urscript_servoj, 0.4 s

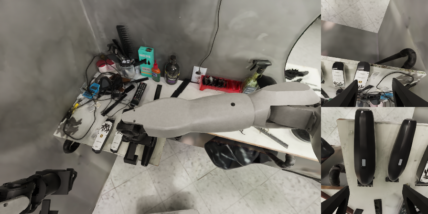R joints -66 -19 94 105 35 -17 88, 426 107 128, 17 -6 -98, 31 95 -1, 68. L joints 45 99 -90 -136 -82 -19 36, 313 371 126, 41 -3 -91, 9 100 1, 44. Torso joints -38. Base. Head -5 56. Camera 166 55 726, 56 -5 -83, -9 -100 0
servoj([-1.1555, -0.3314, 1.6476, 1.8340, 0.6121, -0.2940, 1.5342]) # right
rq_move(63) # right
servoj([0.7772, 1.7298, -1.5622, -2.3801, -1.4255, -0.3278, 0.6254]) # left
rq_move(131) # left
set_torso([-0.038])
set_base([0.000, 0.000, 0.0000])
set_head([-0.0960, 0.9775])

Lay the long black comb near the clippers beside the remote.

servoj([-1.1673, -0.5411, 1.6711, 2.0520, 0.6332, -0.2952, 1.5284]) # right
rq_move(60) # right
rq_move(129) # left
set_base([0.000, 0.000, 0.0002])
